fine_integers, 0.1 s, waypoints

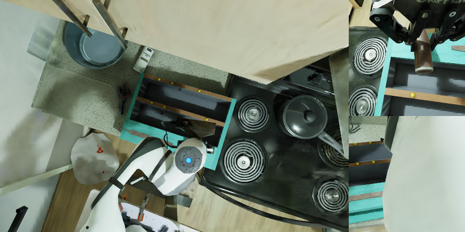R 563 -98 240, 9 -13 -99, -19 97 -14, 36. Camera 597 6 1172, 4 2 -100, 35 -94 0
56310,-9783,23997,-2990,30430,-2101,3562

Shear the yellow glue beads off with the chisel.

56358,-9905,24080,-2984,30474,-2142,0
